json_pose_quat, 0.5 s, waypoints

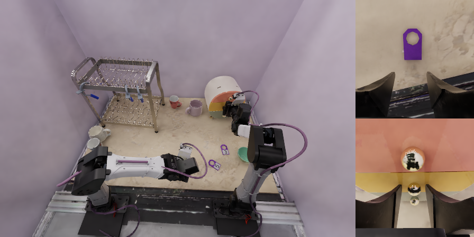R 549 -335 146, 98 11 -17, 11 -99 -1, 45. L 147 -36 58, 47 -12 -87, -28 -96 -2, 60. Camera -91 -47 801, 63 4 -78, 4 -100 -1
{"right": {"position": [0.549, -0.335, 0.146], "rotation": [0.039, -0.764, -0.037, -0.643], "gripper": 0.045}, "left": {"position": [0.147, -0.036, 0.058], "rotation": [0.028, 0.958, -0.138, 0.251], "gripper": 0.060}}

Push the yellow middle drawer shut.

{"right": {"position": [0.527, -0.339, 0.149], "rotation": [0.039, -0.762, -0.040, -0.645], "gripper": 0.044}, "left": {"position": [0.156, -0.039, 0.039], "rotation": [0.028, 0.958, -0.140, 0.250]}}
